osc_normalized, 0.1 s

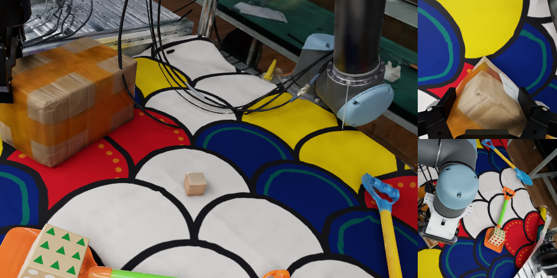R 648 -224 108, 0 0 -100, -55 -84 0, 88. Camera 831 293 455, -65 -44 -61, -68 71 21

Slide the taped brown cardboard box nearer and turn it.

[-0.022, 0.029, 0.001, 0.000, 0.000, 0.045, -0.99]
